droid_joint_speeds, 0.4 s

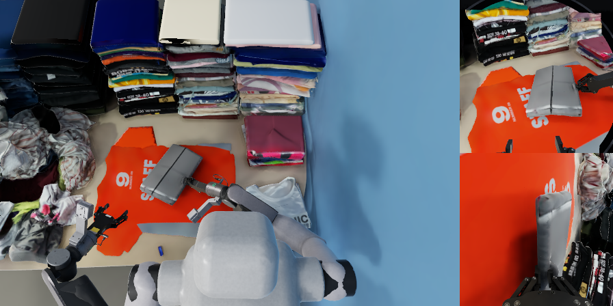R joints 21 10 -57 -84 -68 -7 30, 405 197 58, 43 74 -52, 26 45 86, 10. L joints 44 17 -59 -118 -14 25 -69, 258 435 172, 76 -30 -57, -36 -93 0, 70. Camera -32 32 1252, 43 -2 -90, -2 -100 1

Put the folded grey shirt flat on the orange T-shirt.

[0.00, 0.00, -0.02, 0.07, -0.02, 0.00, -0.04, 1.00, 0.00, 0.00, 0.00, 0.00, 0.00, 0.00, 0.00, 0.00]
